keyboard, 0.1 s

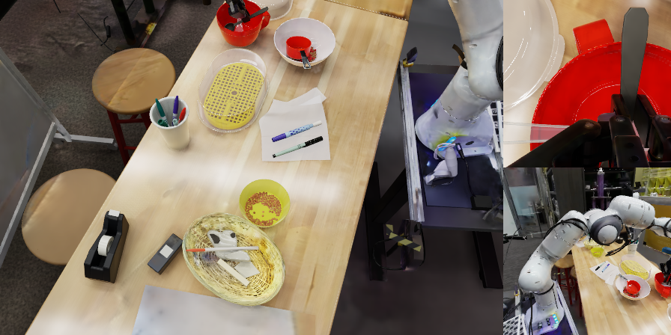R -12 796 906, 43 90 3, 6 0 -100, 12. Camera 872, 1 89 45, 100 -1 0

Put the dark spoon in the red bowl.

> x9
